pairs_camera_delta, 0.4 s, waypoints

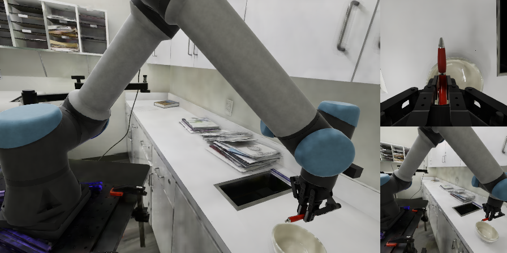R 315 236 503, -6 95 32, 31 32 -90, 12. Camera 490, 7 -95 -32

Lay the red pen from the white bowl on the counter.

position x=+11 y=+33 z=+122 rotation rx=+0.0 ry=-0.1 rz=+0.2 grip=-12
